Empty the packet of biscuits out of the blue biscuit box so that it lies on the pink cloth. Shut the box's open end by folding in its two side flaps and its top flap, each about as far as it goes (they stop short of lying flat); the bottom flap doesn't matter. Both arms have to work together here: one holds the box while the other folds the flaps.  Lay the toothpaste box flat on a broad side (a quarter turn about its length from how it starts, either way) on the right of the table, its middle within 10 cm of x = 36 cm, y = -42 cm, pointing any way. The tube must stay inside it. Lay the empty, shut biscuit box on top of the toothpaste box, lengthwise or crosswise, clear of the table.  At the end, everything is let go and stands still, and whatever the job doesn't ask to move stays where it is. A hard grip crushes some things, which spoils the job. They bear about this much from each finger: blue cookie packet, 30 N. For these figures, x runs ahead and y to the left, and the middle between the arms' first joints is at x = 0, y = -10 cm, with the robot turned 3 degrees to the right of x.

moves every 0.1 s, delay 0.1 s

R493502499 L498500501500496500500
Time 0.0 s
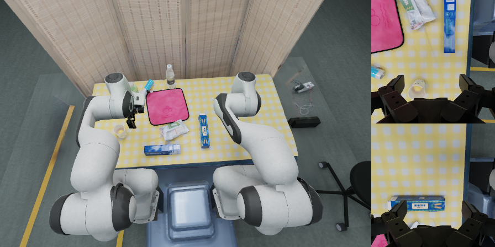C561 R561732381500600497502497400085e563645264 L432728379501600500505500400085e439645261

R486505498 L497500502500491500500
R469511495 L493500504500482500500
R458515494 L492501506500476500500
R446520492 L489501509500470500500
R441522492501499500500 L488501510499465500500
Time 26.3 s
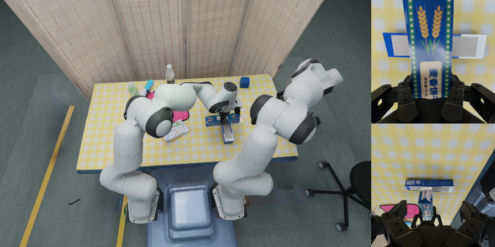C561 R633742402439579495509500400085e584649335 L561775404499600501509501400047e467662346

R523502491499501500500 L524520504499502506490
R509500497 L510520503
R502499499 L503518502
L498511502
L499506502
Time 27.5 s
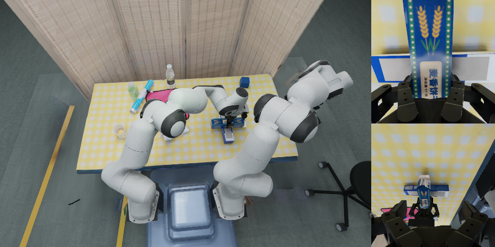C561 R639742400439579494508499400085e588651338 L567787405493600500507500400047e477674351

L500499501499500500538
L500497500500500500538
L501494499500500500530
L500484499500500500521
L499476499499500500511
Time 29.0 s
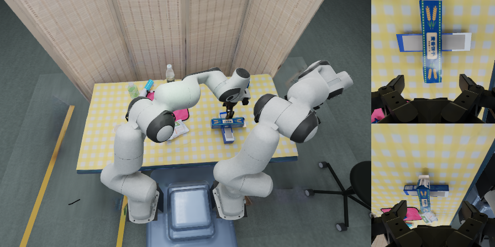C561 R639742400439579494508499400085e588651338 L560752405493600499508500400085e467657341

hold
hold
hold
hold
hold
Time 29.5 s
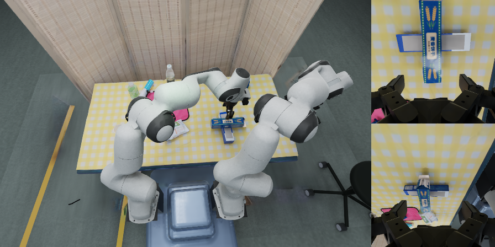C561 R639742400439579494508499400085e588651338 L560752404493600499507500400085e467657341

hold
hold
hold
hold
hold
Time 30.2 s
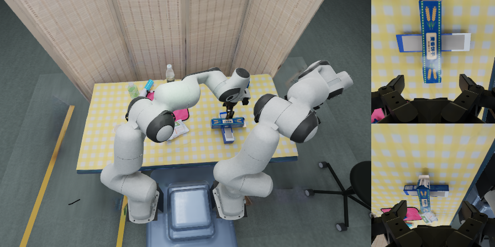C561 R639742400439579494508499400085e588651338 L560752404494600499507500400085e467657341

done
